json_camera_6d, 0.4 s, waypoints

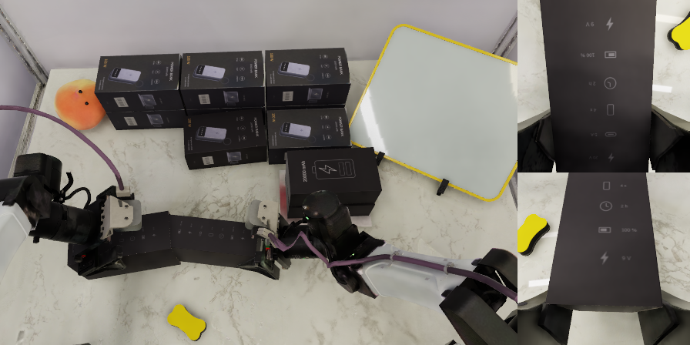R -24 143 788, -93 7 36, 11 -89 45, 58. L -253 130 769, 62 28 73, 17 86 -48, 74. Camera 850, -2 -47 -89
{"right": {"position": [-0.024, 0.143, 0.788], "rotation": [-0.348, -0.459, -0.817, 0.105, -0.885, 0.453], "gripper": 0.058}, "left": {"position": [-0.253, 0.130, 0.769], "rotation": [0.764, -0.421, -0.489, 0.170, 0.863, -0.477], "gripper": 0.074}}

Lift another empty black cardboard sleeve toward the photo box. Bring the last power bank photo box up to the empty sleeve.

{"right": {"position": [-0.021, 0.149, 0.793], "rotation": [-0.380, -0.476, -0.793, 0.107, -0.874, 0.473], "gripper": 0.045}, "left": {"position": [-0.258, 0.131, 0.769], "rotation": [0.782, -0.410, -0.470, 0.167, 0.864, -0.475], "gripper": 0.073}}
